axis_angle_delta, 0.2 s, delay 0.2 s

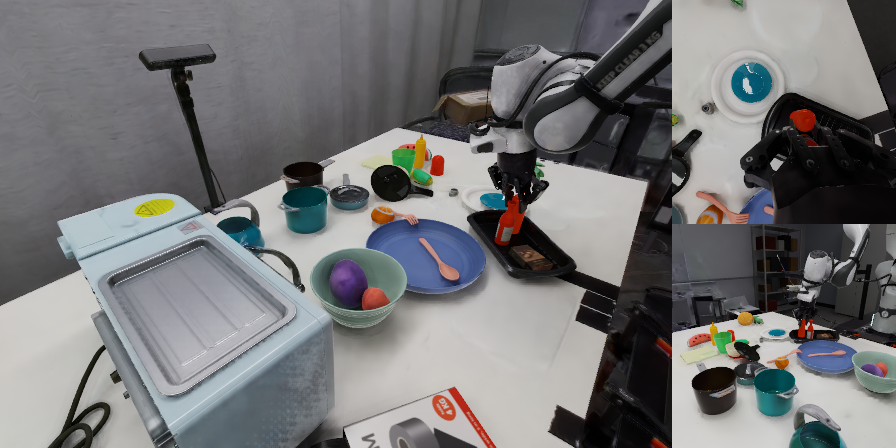R 480 -235 84, -12 -31 -94, -94 34 1, 32. Camera 311 572 492, 57 -62 -54, -75 -66 -2

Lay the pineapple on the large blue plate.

position: 0.3 -0.1 0.0; rotation: -0.66 -0.74 0.16 0.5; gripper: 5.5
